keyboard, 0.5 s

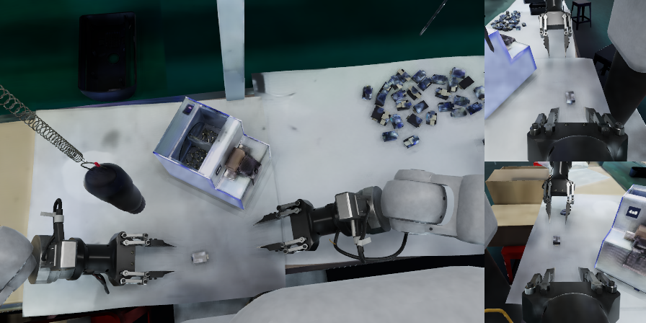R 35 831 100, -78 62 -10, -13 0 99, 42. L -137 838 56, 77 64 4, 6 0 -100, 44. Camera 879, 0 96 29, 100 0 0

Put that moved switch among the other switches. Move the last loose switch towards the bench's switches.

R> a22 f1 s8 l1 L> a27 w1 e5
